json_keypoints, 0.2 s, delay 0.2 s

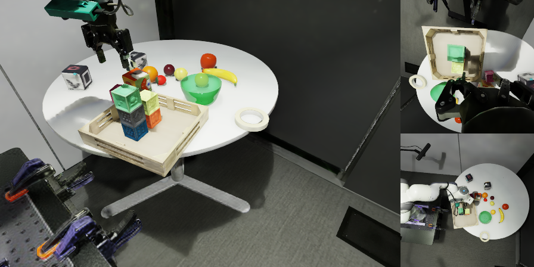R 503 168 204, 0 -1 -100, -29 96 -1, 82. Camera 190 -440 483, 57 50 -65, 65 -76 -1
{"arm": {"points": [503.4, 168.6, 324.3, 517.7, 118.7, 204.7, 488.6, 216.4, 203.9]}}

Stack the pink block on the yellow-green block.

{"arm": {"points": [529.7, 219.4, 284.9, 545.2, 176.2, 164.8, 514.9, 263.6, 165.0]}}
